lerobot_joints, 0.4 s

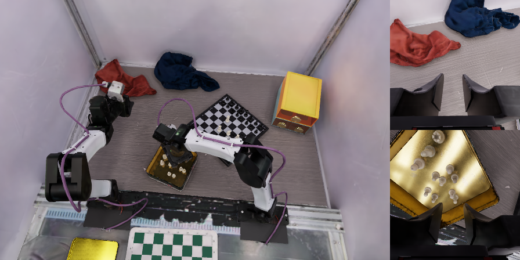R joints 65 112 88 -54 7 29, 168 45 71, 20 13 -97, 57 -82 0, 40. L joints 6 74 34 23 19 6, 392 295 159, 93 -23 -27, -24 -97 0, 35. Camera -195 -34 991, 49 3 -87, 8 -100 1
{"right_j1.pos": 64.5, "right_j2.pos": 112.1, "right_j3.pos": 87.7, "right_j4.pos": -53.9, "right_j5.pos": 7.4, "right_j6.pos": 29.2, "right_grip.pos": 47, "left_j1.pos": 5.9, "left_j2.pos": 73.8, "left_j3.pos": 33.6, "left_j4.pos": 23.5, "left_j5.pos": 19.1, "left_j6.pos": 6.0, "left_grip.pos": 41}

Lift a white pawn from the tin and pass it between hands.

{"right_j1.pos": 64.8, "right_j2.pos": 112.7, "right_j3.pos": 86.6, "right_j4.pos": -52.1, "right_j5.pos": 7.2, "right_j6.pos": 28.0, "right_grip.pos": 46, "left_j1.pos": 5.9, "left_j2.pos": 73.8, "left_j3.pos": 33.7, "left_j4.pos": 23.5, "left_j5.pos": 19.1, "left_j6.pos": 6.0, "left_grip.pos": 40}
